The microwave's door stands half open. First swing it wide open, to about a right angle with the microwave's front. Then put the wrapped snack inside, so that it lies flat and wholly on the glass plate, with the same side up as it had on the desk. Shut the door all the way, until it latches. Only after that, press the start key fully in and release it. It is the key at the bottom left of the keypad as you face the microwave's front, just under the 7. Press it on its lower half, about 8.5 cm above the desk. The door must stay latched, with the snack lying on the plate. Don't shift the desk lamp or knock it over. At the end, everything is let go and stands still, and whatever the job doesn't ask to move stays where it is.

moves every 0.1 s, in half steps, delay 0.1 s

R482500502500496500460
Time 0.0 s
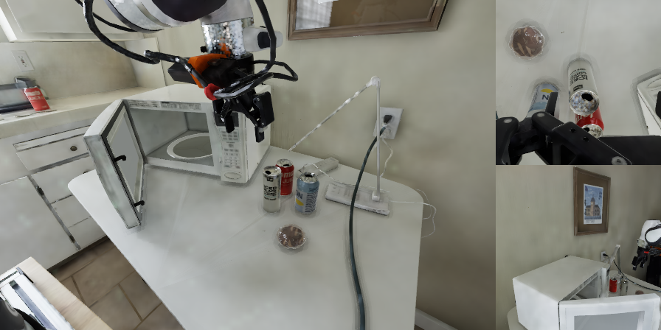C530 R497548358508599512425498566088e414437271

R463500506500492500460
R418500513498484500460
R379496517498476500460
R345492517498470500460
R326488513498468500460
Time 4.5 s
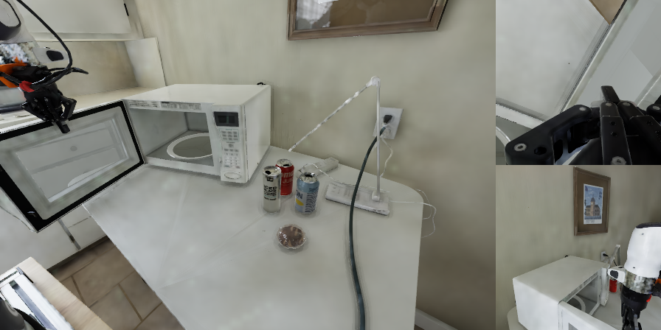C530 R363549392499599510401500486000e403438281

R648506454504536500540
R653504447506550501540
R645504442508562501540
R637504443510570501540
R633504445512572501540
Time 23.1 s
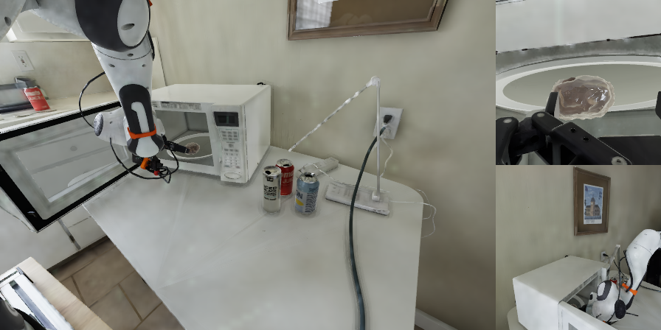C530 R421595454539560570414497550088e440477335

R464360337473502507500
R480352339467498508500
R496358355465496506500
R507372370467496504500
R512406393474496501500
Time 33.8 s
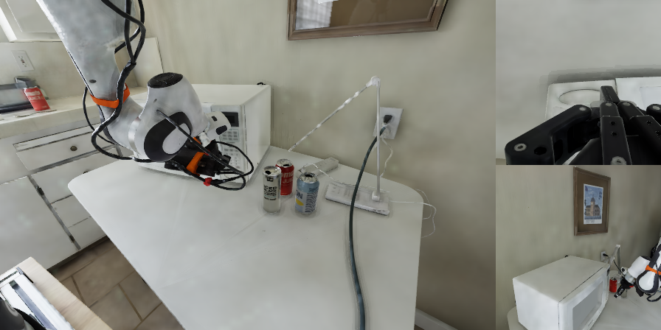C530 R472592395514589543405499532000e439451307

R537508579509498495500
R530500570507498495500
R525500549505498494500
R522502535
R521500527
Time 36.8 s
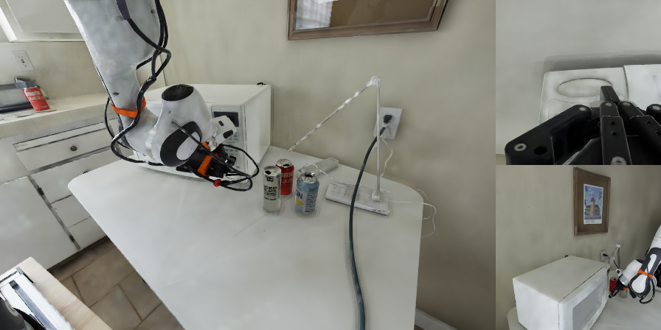C530 R475596404514587547405499531000e444457314

R521502527
R521500525
R519498524
R521494527
R522490533
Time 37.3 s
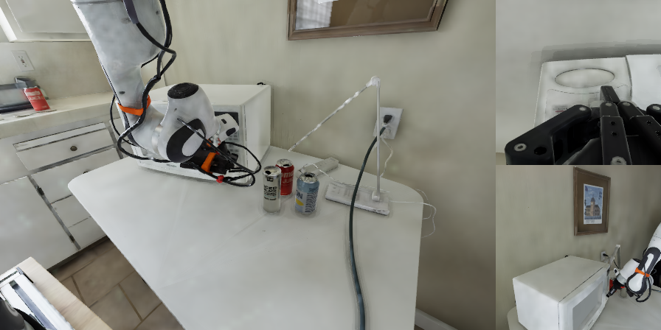C530 R476596408514587547405499530000e444458315

R524486539
R524484539
R522484539505502494500
R522482539507502495500
R522482539507502495500
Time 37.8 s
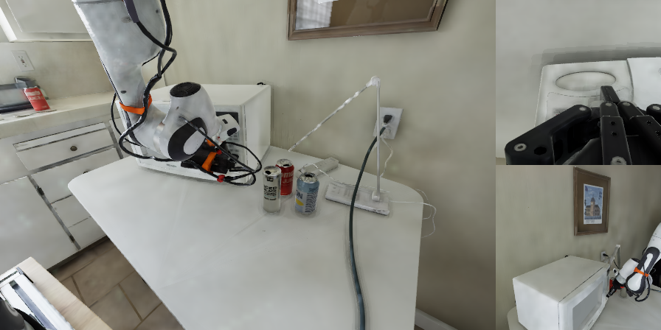C530 R476597408513588545405499530000e444458315

R522480539507502495500
R522480539507502495500
R522480539507502495500
R522480539509502495500
R522478539508502497500
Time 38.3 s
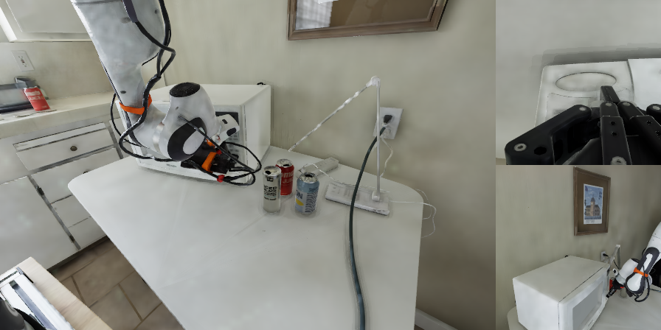C530 R476597408514589545405499531000e443458316

R522478539508502497500
R517480524508502497500
R513480508508502497500
R501478476506502497540
R490474445506500497540
R472444430504500496540
R458414423500500498540
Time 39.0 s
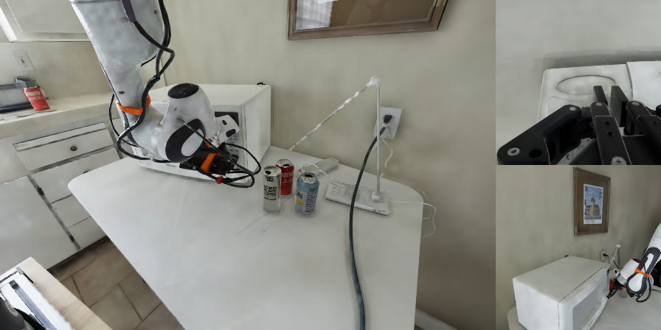C530 R476597405513588545405499531018e443457314

R450388428496500498540
R445374431494502497540
R455388435492502497540
R469410436490502497535
R487440440491504495526
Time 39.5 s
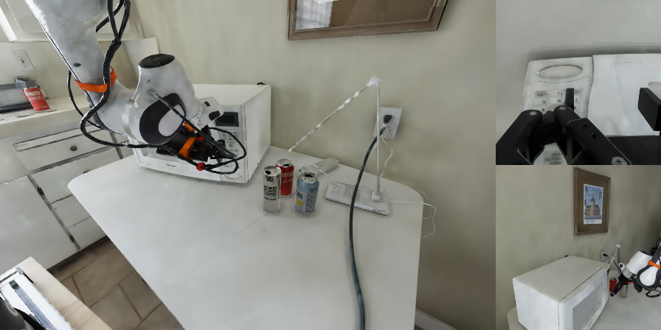C530 R465580399511588545404497529068e434446300

R498462449492504495516
R504480460494504495506
R510490469495502493500
R513496475495502493500
R514498481497502494500
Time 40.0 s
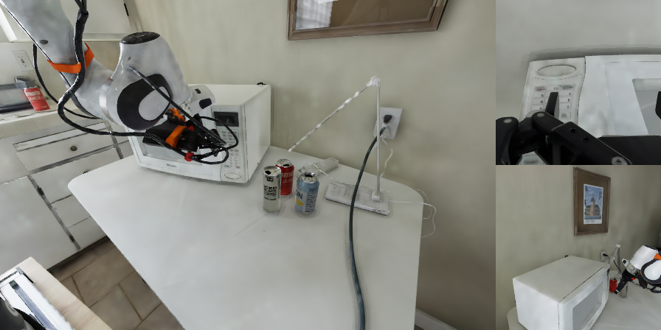C530 R462574394511590543405497530088e427441291

R514498485497502494500
R516498486497502494500
R515498488497502494500
R513496489499502494500
R509498493
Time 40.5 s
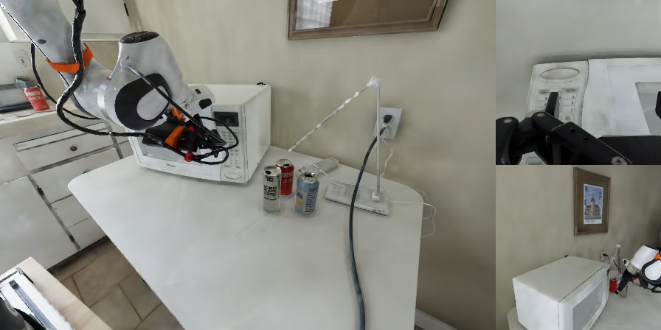C530 R463574392512590542405498531088e426441291

R505498494
hold
hold
hold
R500498504
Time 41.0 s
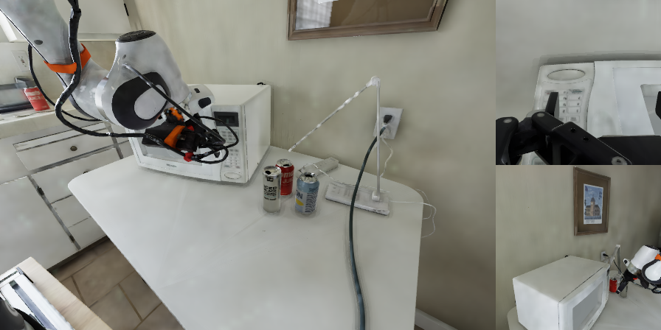C530 R464574391514590541405501531088e424441291

R500498504
R500498504
R500500504
R500500504
R500500504
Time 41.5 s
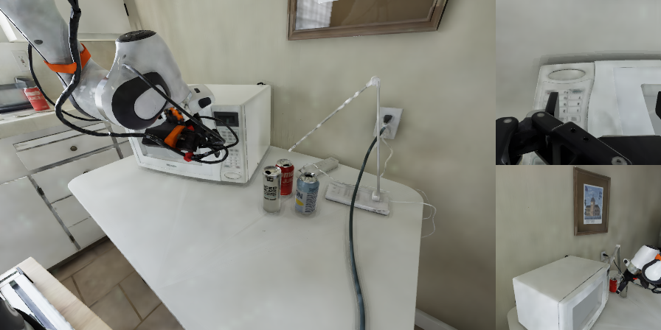C530 R464574391514590541405501531088e424441291

R498500504
R498500504
R496502504
R498502502
hold
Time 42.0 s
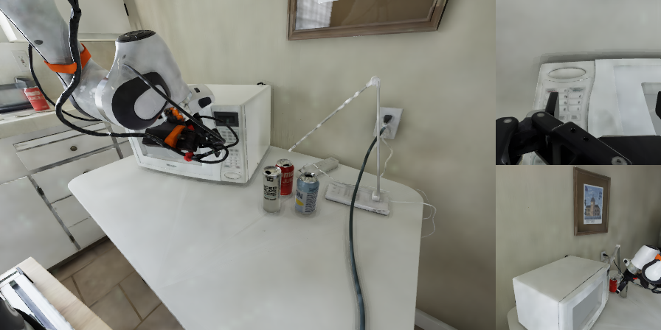C530 R464573392514590542405501531088e424441291

hold
hold
hold
hold
hold
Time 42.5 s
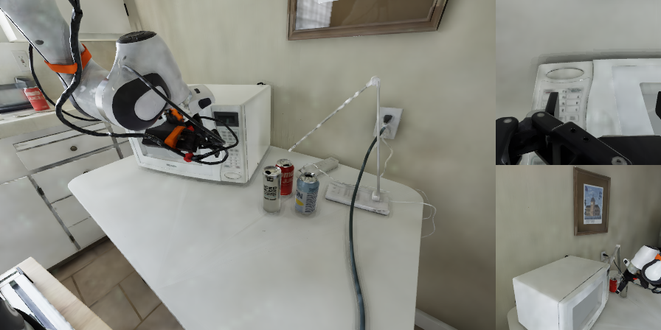C530 R464574392514590542405500531088e425441291

hold
hold
hold
hold
hold
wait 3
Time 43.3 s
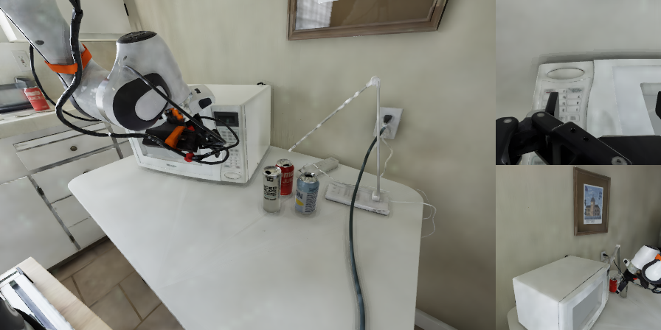C530 R464574392514590542405500531088e425441291

hold
hold
hold
